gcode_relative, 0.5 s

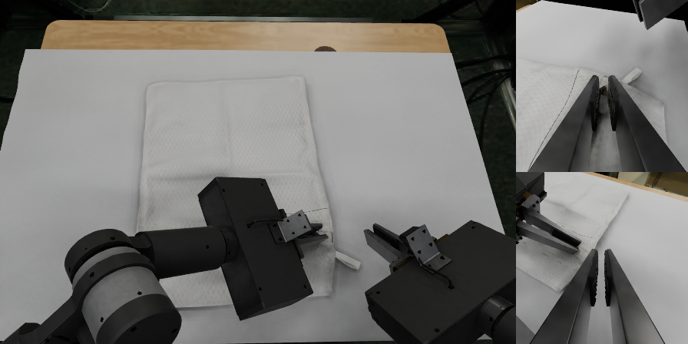R 479 -111 80, 65 37 -66, 51 -86 1, 6. L 497 -36 36, 27 -73 -62, -94 -34 0, 9. Camera 335 61 571, 44 -3 -90, -2 -100 3

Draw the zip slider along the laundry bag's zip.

T1 G91 G1 X29.5 Y-68.5 Z15.6 A2.1 B-2.6 C-11.6 S11.4
T2 G91 G1 X-41.6 Y-90.0 Z-2.3 A-0.4 B0.2 C-3.7 S0.0
